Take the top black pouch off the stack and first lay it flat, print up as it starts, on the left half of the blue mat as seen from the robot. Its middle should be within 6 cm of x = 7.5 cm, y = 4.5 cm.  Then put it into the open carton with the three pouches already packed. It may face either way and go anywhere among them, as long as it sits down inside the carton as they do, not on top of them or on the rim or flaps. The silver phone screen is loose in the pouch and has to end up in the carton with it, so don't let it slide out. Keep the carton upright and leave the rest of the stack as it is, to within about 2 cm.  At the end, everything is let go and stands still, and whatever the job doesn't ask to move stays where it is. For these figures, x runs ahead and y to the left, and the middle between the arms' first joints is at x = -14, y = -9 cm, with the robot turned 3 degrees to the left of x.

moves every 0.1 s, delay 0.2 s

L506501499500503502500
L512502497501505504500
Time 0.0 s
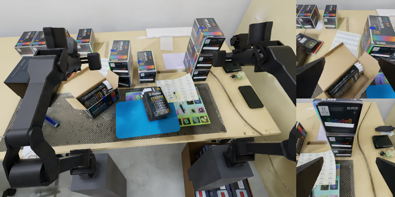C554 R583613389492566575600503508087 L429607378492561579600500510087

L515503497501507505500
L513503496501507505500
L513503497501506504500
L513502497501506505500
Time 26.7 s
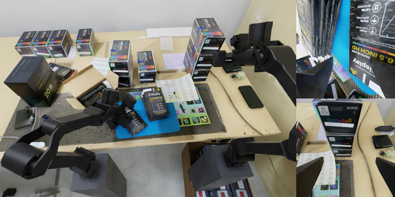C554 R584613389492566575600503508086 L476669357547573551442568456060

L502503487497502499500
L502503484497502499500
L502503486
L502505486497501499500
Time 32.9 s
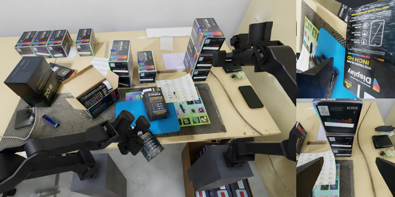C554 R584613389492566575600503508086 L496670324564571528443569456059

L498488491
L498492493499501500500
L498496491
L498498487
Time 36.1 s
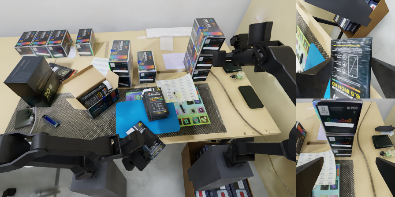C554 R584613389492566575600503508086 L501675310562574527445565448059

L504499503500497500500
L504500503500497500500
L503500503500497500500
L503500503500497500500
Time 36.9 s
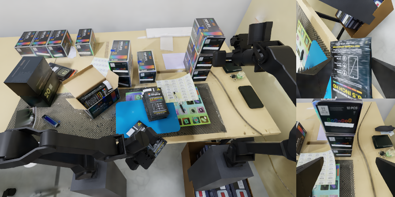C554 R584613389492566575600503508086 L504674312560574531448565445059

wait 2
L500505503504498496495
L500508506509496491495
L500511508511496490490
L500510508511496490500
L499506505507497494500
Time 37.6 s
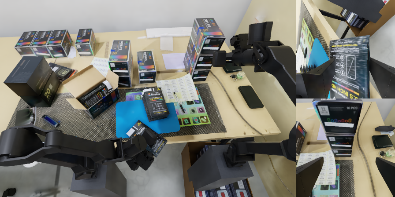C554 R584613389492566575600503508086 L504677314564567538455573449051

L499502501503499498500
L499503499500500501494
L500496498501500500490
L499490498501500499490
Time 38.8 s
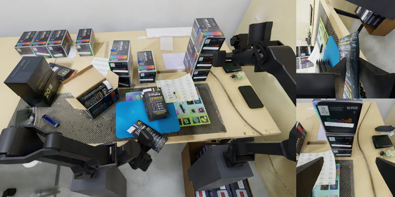C554 R584613389492566575600503508086 L504671315570553548466584458012

L501494503502500499495
L500498501501500500495
L500500500500500500495
L500500500500500500495
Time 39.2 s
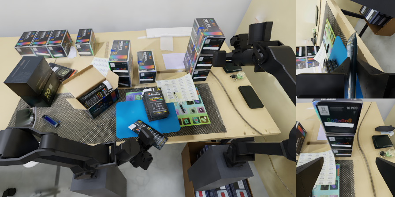C554 R584613389492566575600503508086 L505668316571550549467586460006

L500500500500500500495
L500501499500500501505
hold
hold
hold
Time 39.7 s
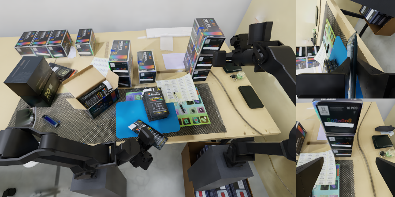C554 R584613389492566575600503508086 L505668316571550549467586461006

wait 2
L500495502497498502490
L501490505494495503494
L502486506493494504494
L502486506493494503495
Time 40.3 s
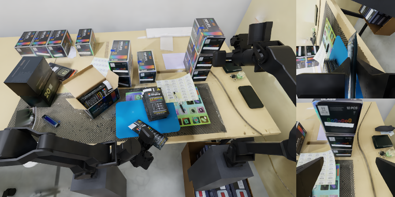C554 R584613389492566575600503508086 L505667317569553549466584458006

L502485506493494503495
L501485507493493503495
L501485507494493503495
L500486507493494503495
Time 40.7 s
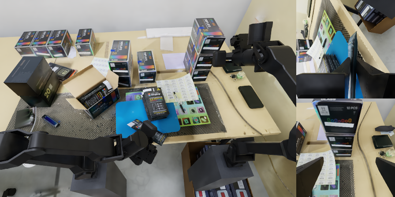C554 R584613389492566575600503508086 L505662319560563549465576445006

L499485508493494503495
L499485508493494502495
L499486507493493502495
L499486507493493502495
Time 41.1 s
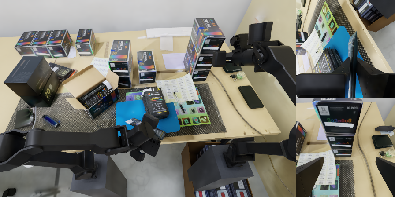C554 R584613389492566575600503508086 L505657322553570548467569436006

L499490505496496501495
L498491506496496501495
L497489508495495501495
L497486509494494501495
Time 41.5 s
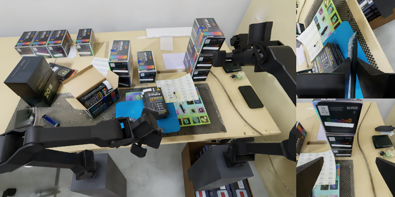C554 R584613389492566575600503508086 L504653325547575546471563428006

L496487509493493501495
L497489507495495501495
L497490507496495501495
L495490508495495501495
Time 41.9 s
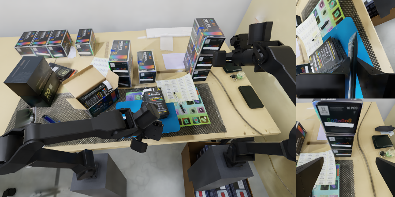C554 R584613389492566575600503508086 L503649328542580543476556421006

L495488509494494500495
L495488509494494500495
L496489508495495500495
L494490509496495500495
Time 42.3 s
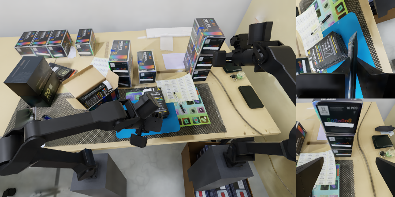C554 R584613389492566575600503508086 L501646331537584540481549415006

L493490509495494500495
L493490509495494500495
L493489510495494500495
L493489510495494500495
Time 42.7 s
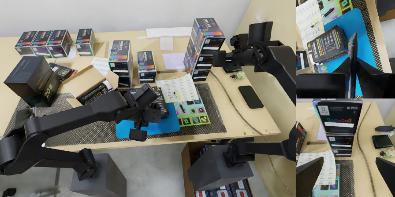C554 R584613389492566575600503508086 L498642334533587537488543410006

L495493506497496500495
L495494505497497500495
L493493507496495499495
L492490511496494499495
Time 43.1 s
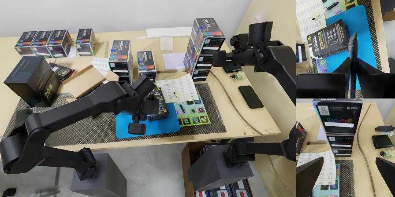C554 R584613389492566575600503508086 L495639337530590533494536407006

L492491510496494499495
L492490510496494499495
L493493508497496500495
L493493508497496499495
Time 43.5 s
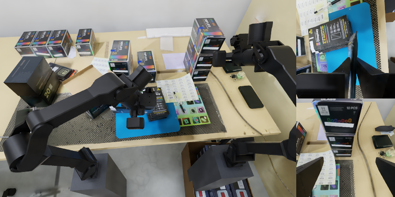C554 R584613389492566575600503508086 L492636341528591530503530405006

L492493509497495499495
L491491510497494499495
L490492509497494499495
L491492509496495499495
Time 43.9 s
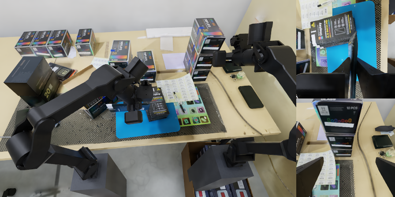C554 R584613389492566575600503508086 L489634344526593527509526404006

L490493510496495499495
L491493510497495499495
L490494510498495499495
L490494509498495499495
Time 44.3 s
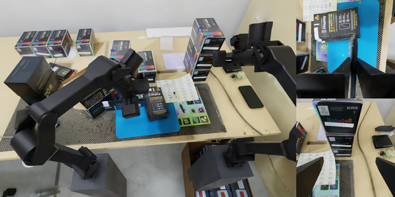C554 R584613389492566575600503508086 L484632349525594523518519403006

L489494509497494499495
L489494510497494499495
L490493510498494498495
L493494508499496499495
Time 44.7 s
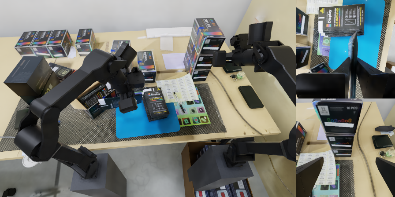C554 R584613389492566575600503508086 L480630352524595522524516404006

L493496508498496499495
L491495509498496499495
L488496510498495498495
L488495509499495499495
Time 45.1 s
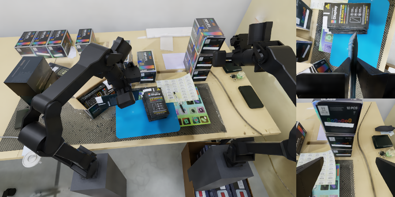C554 R584613389492566575600503508086 L477629355524595520531512406006

L489495509498494499495
L489495510498494499495
L491496509499495499495
L490497509499495499495
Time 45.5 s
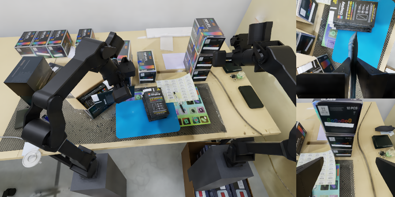C554 R584613389492566575600503508086 L472627359524595518538508408006

L489497509499495499495
L488497510499495498495
L489497510499495499495
L489497510499494499495
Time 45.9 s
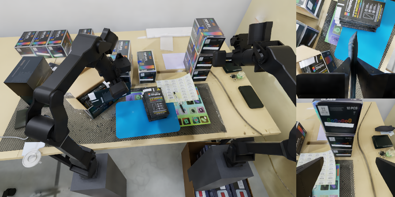C554 R584613389492566575600503508086 L468627362524595518545505411006

L488497510499494499495
L490497508499495499495
L489498509500495499495
L489499510500494499495
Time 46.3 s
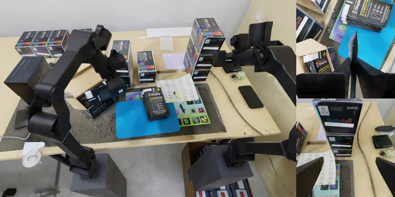C554 R584613389492566575600503508086 L463626366524596517552503415006

L489499510499494499495
L489498511500494499495
L489499509500494499495
L489499508500495499495
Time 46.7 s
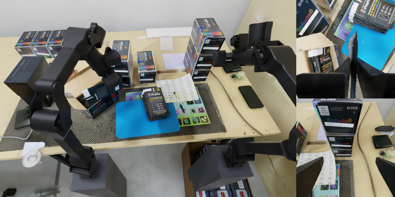C554 R584613389492566575600503508086 L459626370523596518559501419006

L490499508500495499495
L493498507500497499495
L494499506500497500495
L495499506501497500495
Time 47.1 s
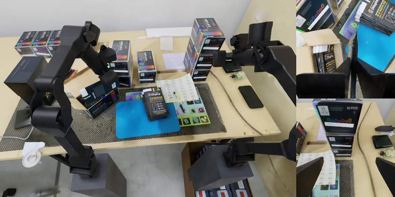C554 R584613389492566575600503508086 L455627373523595519564499424006

L494500506501496500495
L494500506501497500495
L494500505500497500495
L495500505500497500495
